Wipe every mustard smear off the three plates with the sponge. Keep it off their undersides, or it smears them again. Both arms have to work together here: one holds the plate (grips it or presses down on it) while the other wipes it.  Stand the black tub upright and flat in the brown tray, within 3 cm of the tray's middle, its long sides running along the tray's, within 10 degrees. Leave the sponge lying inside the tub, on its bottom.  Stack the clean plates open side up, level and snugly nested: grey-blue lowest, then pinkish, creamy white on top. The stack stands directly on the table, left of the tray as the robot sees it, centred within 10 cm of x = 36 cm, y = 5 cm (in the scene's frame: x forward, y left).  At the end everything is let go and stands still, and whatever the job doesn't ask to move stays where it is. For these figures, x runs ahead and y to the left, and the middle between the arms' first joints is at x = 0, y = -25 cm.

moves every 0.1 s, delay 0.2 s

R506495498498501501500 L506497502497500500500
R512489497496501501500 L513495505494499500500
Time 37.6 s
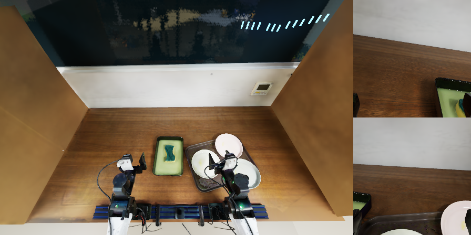C551 R550670325482506598598505517092 L442679326500513599598482502093

R528493494486502503491 L528500510484497500500
R537497491478501504491 L536500514478493500500
R540508489470498505488 L541506518472488500495
R536507488470492506492 L540509520471483500495
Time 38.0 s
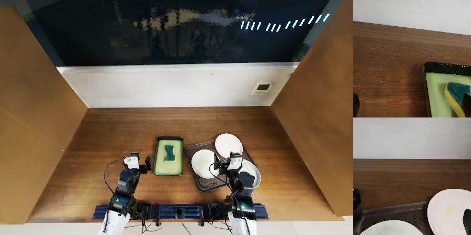C551 R563673324495525597599511502084 L455685327509535593599485496093

R537503490473490505488 L543509521472482498494
R542501492476490502492 L548508523474483496500
R549502493476491499489 L553507523475485494500
R555506492474494497492 L556509522475487493500
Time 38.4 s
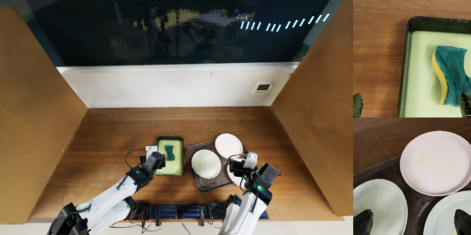C551 R578680318490563577596528490069 L471694329494572569600500510085

R561511490471496496488 L545509514481490492500
R564516486467499497492 L533509506486492493500
R565517483465501498489 L518503500492495494500
R566519481463502498492 L512499501497497495500
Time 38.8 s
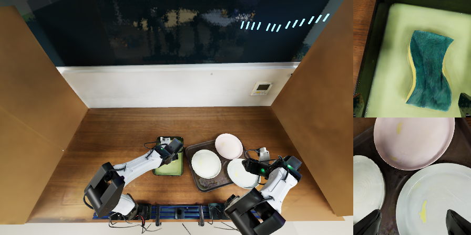C551 R596684315481584551594531483055 L484698333487588546598505520085

R563520479463503499489 L509496503500498496500
R561519478463503499493 L507495503
R545515478470503499494 L506495504
R530512480477503499500 L506495504
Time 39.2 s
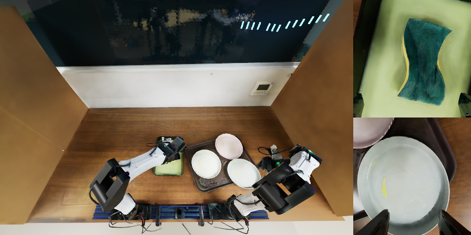C551 R614690311476596516592527471041 L485699332488590543598503522085

R516506484486503499500 L505497503
R511503490493503499500 L503499501
R507501494496503499500
R505501496497502500500
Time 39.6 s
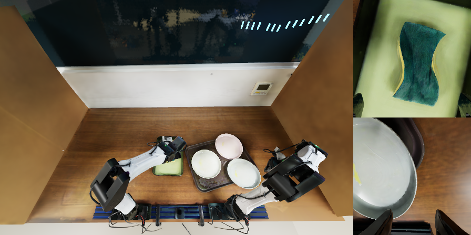C551 R620693307477597499591522466038 L487698333489589543597501522085

R504501497498502500500
R503501497
R503501498
R502501498
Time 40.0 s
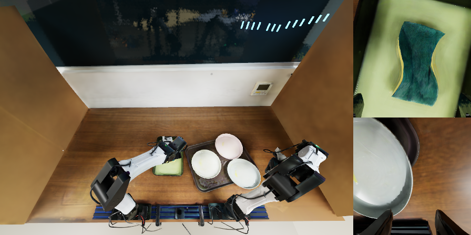C551 R621693306477597498591521465038 L487698333489589543597501522085

hold
hold
hold
hold
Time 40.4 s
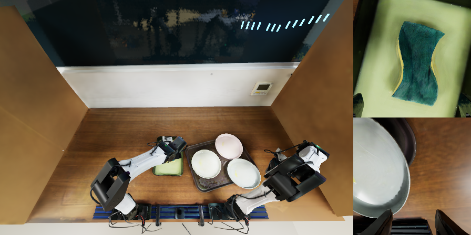C551 R622694306477597497591520463038 L487698333489589543597501522085

R494507498499500502500 L497511499498500502500
R489514496498500503500 L495522498497499503500
R484525495498500504500 L495534503497499503500
R481534496499500503500 L495542508498498502500
R481535497499499503500 L492544507497498503500
R480533497498499504500 L488540506497498503500
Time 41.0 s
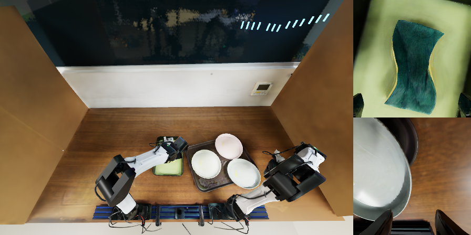C551 R620698305476597496590521463038 L489703335489590543597501523085

R483527499499499503500 L489531508
R485523500 L490526509499500501500
R491513504501499500500 L492517508
R497507507502499499500 L493510506500501500500
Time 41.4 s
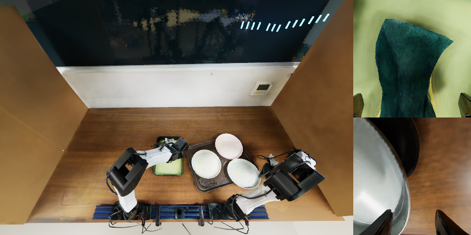C551 R617707304475597496590522461038 L489714339488590543597501525085

R497504507 L494506502
R495503505 L494504501
R494503505 L493505498
R494503505 L493505498
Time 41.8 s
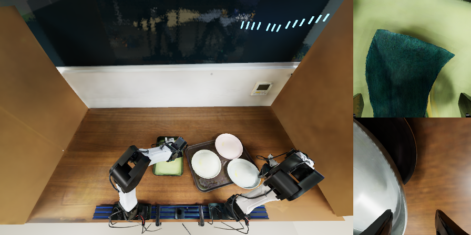C551 R618709304476597497590521461038 L489716342489589544597500525085

R494503505 L493505498
R494503505 L493505498
R494503503 L493505497
R495503501 L495504497
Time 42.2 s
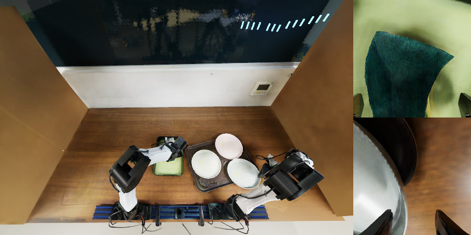C551 R617709305477597497590520462038 L489716342489589544597500525085

R496502500 L497502498
R498501500
hold
hold
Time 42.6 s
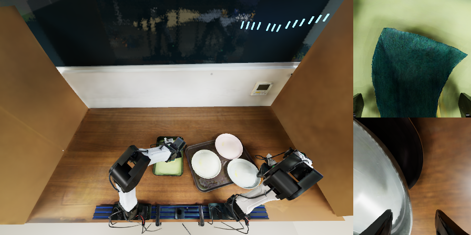C551 R616710305476597497590521462038 L487717341488590543597501524085

hold
R500500500500499500461 L500499500500500500460
R500500500500499500461 L501499500500500500460
R500500500500499500487 L501499500500500500460
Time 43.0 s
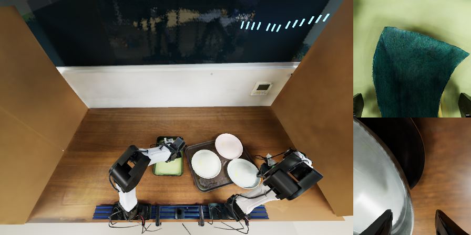C551 R616710305476597497590522462013 L487717341488590543597501524065

L500499500500500500460
L500499500500500500460
L500499500500500500460
L500499501501500500460
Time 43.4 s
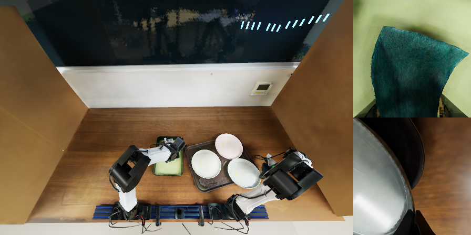C551 R616710306476597497590522462003 L487717341488590543597501524046

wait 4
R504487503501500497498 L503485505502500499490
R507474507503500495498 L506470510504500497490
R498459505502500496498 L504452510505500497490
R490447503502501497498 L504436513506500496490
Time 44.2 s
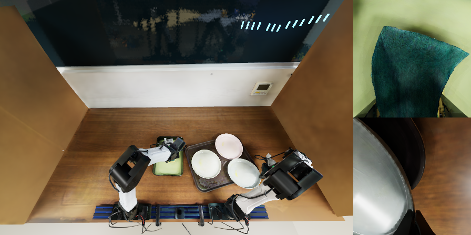C551 R616709306475597497590522463003 L487717341488590542597502524045

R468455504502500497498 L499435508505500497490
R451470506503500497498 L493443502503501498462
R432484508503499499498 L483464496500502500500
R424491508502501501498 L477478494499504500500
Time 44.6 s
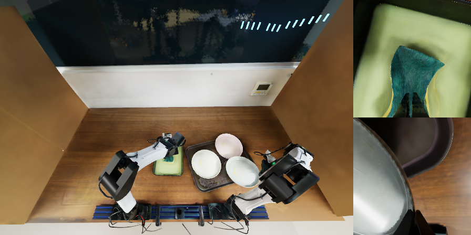C551 R606697307476597495592521468003 L485700341488589543597502524000

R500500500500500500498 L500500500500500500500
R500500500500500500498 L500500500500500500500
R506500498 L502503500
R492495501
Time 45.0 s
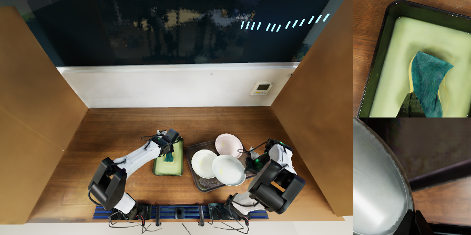C551 R595698307474596493593522470003 L481695340488589544597502524000

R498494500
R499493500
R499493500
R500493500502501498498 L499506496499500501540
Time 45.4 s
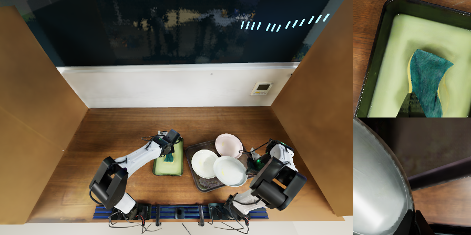C551 R593698308474596491593523473003 L481695340488589544597502524000

R499495500 L498513492497500502540
R499497499 L500519489497501502540
L503523488497502502540
L507524488497503502534
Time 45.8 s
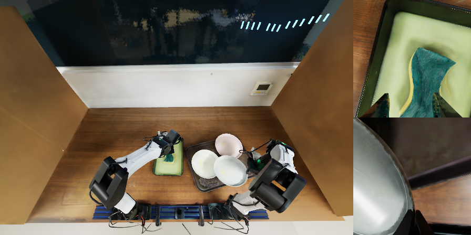C551 R593697308476597493594521473003 L480697339487589543597503524048

L508525487497503502514
L508525487497503502500
L508524487498503501500
L506525491498502501500
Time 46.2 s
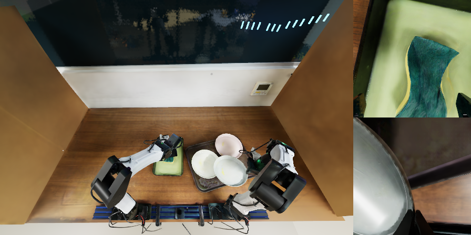C551 R593697308476597493594522473003 L482703336488590542598503520081

L504526493498502502500
L502528498497501502500
L500529502498501502500
L500527508499501501500
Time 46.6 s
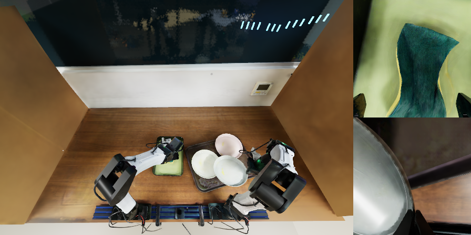C551 R593697308476597493594522473003 L484709336490590543598502518081

L499525510
L498518509499501501500
L500511507500502500500
L501505504
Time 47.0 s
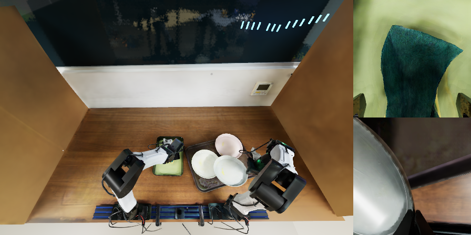C551 R593697308476597493594522473003 L485716339490589544598502519081

L500505500
L499506498
L499506498
L499506498
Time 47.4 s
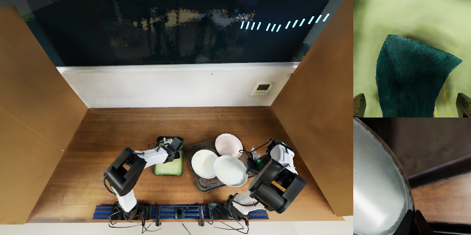C551 R593697308476597493594522473003 L486715341491589546598500518081

L499506498
L499506498
L499505498
L499503498
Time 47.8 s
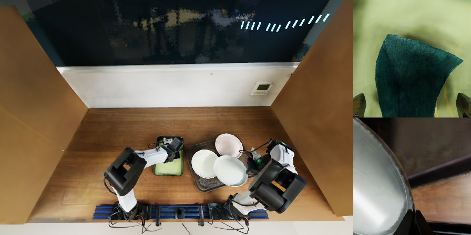C551 R593697308476597493594522473003 L486716341491589545598501517081

L499502499
hold
L500501500500499500460
L500500500500499500460
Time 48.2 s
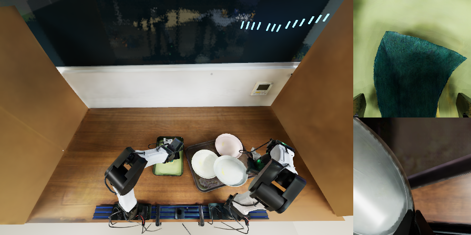C551 R593697308476597493594522473003 L486717341491589544599501517081

L500500500500499500460
L500500500500499500460
L500500500500499500460
L500499500500500500460
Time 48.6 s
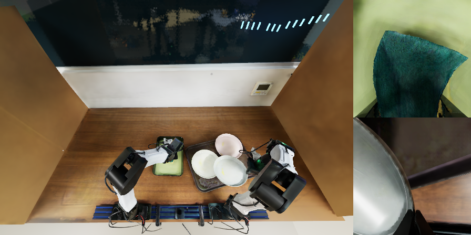C551 R593697308476597493594522473003 L486717341491589544599501517045

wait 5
R487501499500499501498 L503490505502500498490
R473503497 L506480509504500497490
R451501502501498501498 L505469509504500497490
R438500509502499501498 L505458511505500496490
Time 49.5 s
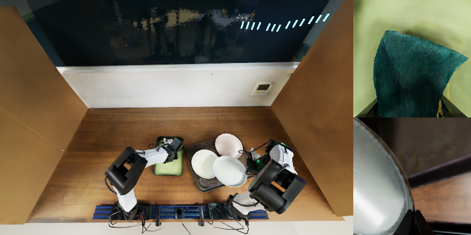C551 R590697307475597492594522474003 L486717341491589544599501517045

R430497520504500501498 L504445512506500495490
R428495525504503501498 L504437513507500495490
R424493527505505502498 L499442508506500496490
R421491527504507503498 L494449503504501497490
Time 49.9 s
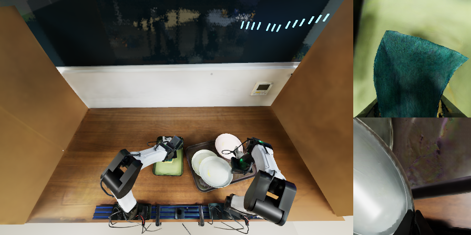C551 R566696311477597492597522486003 L484707340489590542598503518045

R419493523502508503498 L484462497502502498490
R418493522501508503498 L478469496501504498490
R418494523501508503498 L472475497502507498490
R418496521500507503498 L466483494501509499490
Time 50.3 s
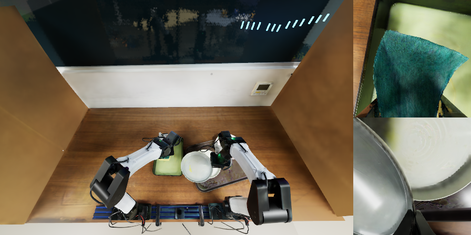C551 R539694318476597496597524492003 L478697339489590541598503519045

R418496521500507502498 L462490491500511500490
R417496521501506502498 L462492491500512499490
R417497522502505502498 L462492492500513499490
R417497522503504501498 L464492494501514499490
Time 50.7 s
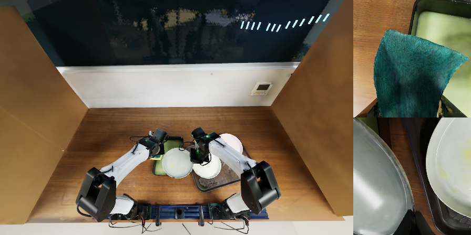C551 R515694322474597496596526493003 L466694337491591541599503516045

R416498525504504501498 L470489496502516497490
R413497526505504502498 L477485498503519494490
R410497527505504503498 L486486499502521490490
R407498528506505504498 L494489498502523487490
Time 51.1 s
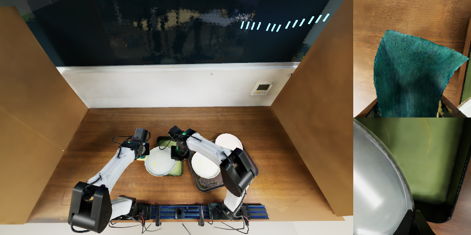C551 R491693326475597495597525497003 L443692337482590540598512517045

R405500529506505505497 L502488501502525483490
R407499526506505505497 L497484505504525485490
R433512517504503502497 L477483505505520492490
R448527514503502501498 L470483506505519496490
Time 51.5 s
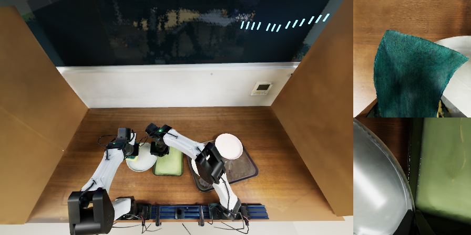C551 R459693334474597497597526499003 L431691335494592539600505505045

R474547508501502497498 L475490501503517497490
R488562506500502496498 L482492499503516498490
R496555504501502496498 L500510497503513498490
R501548501500501496498 L514526497503510498490
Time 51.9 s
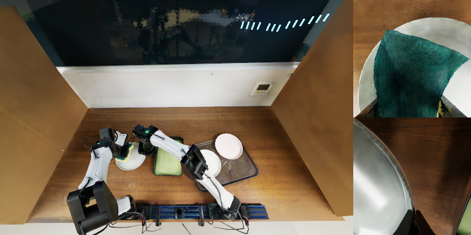C551 R446702336472596498596528499003 L420691332502593537600500495045

R498530503502501498498 L523547495501508498490
R493517506503501500498 L527558492499505497490
R494512506503501500498 L521554495499504498490
R495512505 L515549494498502497490
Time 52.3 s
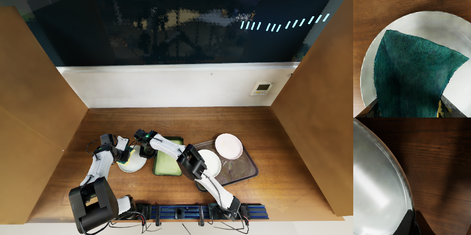C551 R446710337472596498596528498003 L423704332504592539599501488045

R495512505 L507533499
R495510504 L504525501500500499490
R493504503 L501513505501500500490
R493498502502499503498 L500505509503500501490
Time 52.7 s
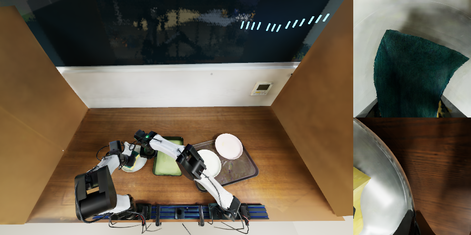C551 R447714338475597500597525497003 L425716332507592540599499486045

R494498499 L501503506
R495498498 L501503503
R496498496 L502503501
R496498496 L502503501
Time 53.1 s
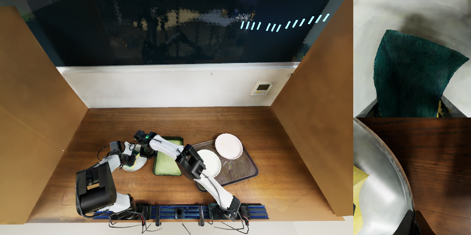C551 R446714339475597503597525498003 L425717334506590542599500487045

R496498496 L502503501
R496498496 L502503500
R496498496 L503503500
R497498496 L503503500
R498499497 L499502508501502500490
R499500499 L496502516503503499490
L491502515502505499490
R501500496 L489502512502507499490
R501500494 L492502503501507500490
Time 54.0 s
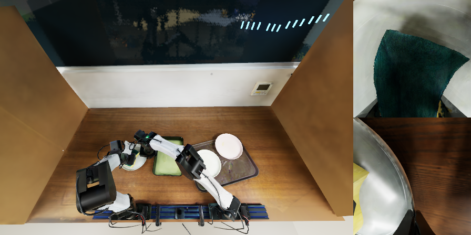C551 R445714340473596504596527497003 L424717337506590543599500486044

R502500494498498499498 L497503496500508501490
R502500495 L509503491500508502490
R503500496 L521503486499508502490
R503500497 L525503488499508501490
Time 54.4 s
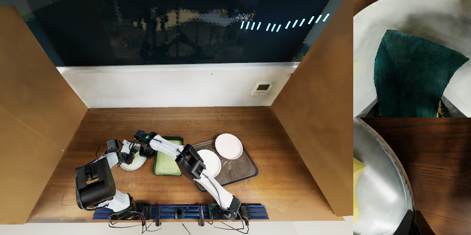C551 R445714340472596503596528497003 L422717337509589544598499481044

L526503493499508500490
R501500502 L522504498499508498490
R500500502 L520504501498508497490
R500500502 L512504504498508496490
